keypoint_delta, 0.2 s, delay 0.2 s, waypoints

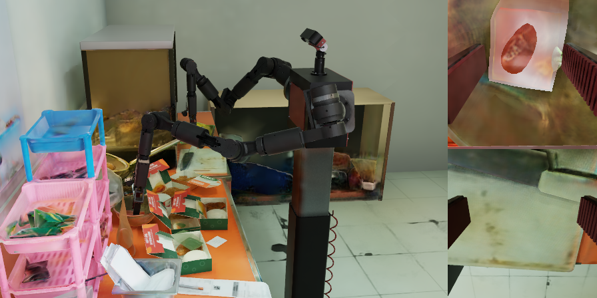R -160 731 2207, 1 100 0, -11 0 99, 86. L -336 808 1518, -19 98 -5, -21 1 98, 66. Camera 859, 0 34 94, 100 0 0

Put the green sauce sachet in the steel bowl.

R500500500500500500500500500 L502484501495499503497498494
